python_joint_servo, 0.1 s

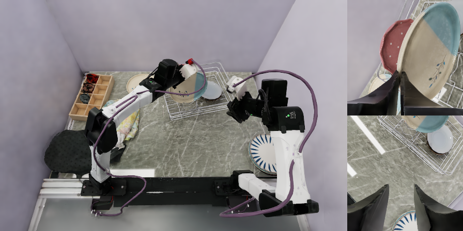R joints 2 61 87 -70 -30 -42, 232 -231 345, 61 52 -60, 76 -61 24, 40. L joints -40 113 102 -13 -3 32, 469 -40 269, 74 -55 -39, -67 -56 -50, 6. Camera -174 3 955, 52 -2 -85, -1 -100 2
right.servo_j([0.039, 1.072, 1.520, -1.227, -0.522, -0.736])
right.gripper.move(0.040)
left.servo_j([-0.691, 1.967, 1.782, -0.223, -0.044, 0.555])
left.gripper.move(0.006)

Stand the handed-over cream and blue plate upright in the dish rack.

left.servo_j([-0.704, 1.949, 1.701, -0.116, -0.056, 0.550])
left.gripper.move(0.000)
